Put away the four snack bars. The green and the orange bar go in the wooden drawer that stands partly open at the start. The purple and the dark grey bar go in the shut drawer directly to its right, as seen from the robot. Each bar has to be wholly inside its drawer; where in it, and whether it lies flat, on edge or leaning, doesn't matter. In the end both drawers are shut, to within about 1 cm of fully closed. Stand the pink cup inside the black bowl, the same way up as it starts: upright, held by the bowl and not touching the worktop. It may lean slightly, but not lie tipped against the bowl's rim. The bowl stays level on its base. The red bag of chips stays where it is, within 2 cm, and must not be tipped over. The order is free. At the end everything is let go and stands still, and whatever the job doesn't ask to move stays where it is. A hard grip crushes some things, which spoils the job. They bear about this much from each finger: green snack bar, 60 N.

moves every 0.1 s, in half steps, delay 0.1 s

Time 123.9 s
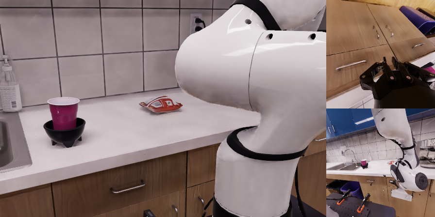C517 R548617484433562541430465438027e568471412

R499506501
R500506500
R501504501
hold
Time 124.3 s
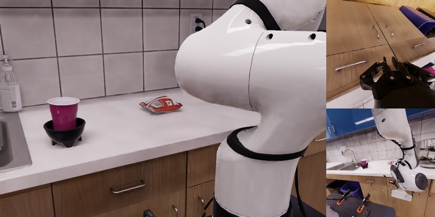C517 R547618484433562540430465438027e568471413

hold
hold
hold
hold
R501500499501500499540
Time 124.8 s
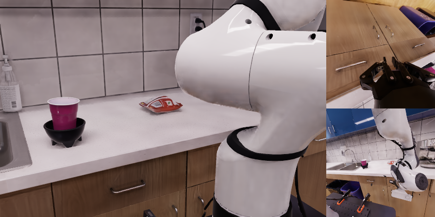C517 R547618484433562540430465438027e568471413

R501500499501500499540
R501500499501500499540
R501500499501500499540
R501500499501502499537
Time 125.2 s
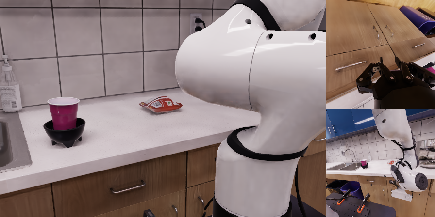C517 R547618484433562540430465438054e568471413

R501500499500502500528
R501500499500502500519
R501500499500502500510
hold
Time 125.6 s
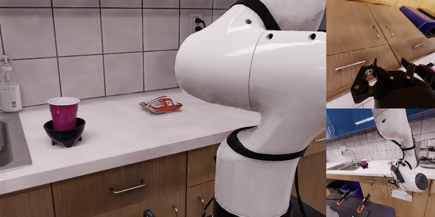C517 R547618484433562540430465438086e568471413

hold
hold
hold
hold
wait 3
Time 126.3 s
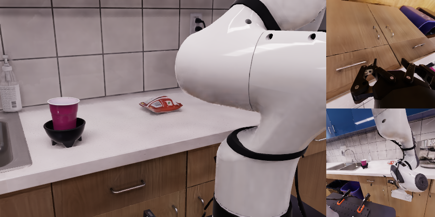C517 R548618484433562541430465438086e568471413

hold
hold
hold
hold
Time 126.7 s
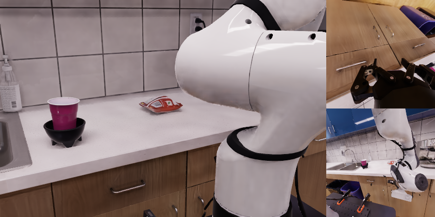C517 R548618484433562541429465438086e568471413

hold
hold
hold
hold
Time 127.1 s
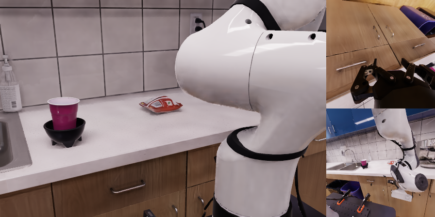C517 R548618484433562541429465438086e568471413

hold
hold
hold
hold
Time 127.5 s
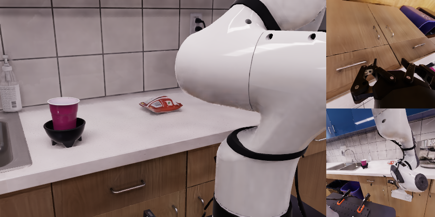C517 R548618484433562541429465438086e568471413

done
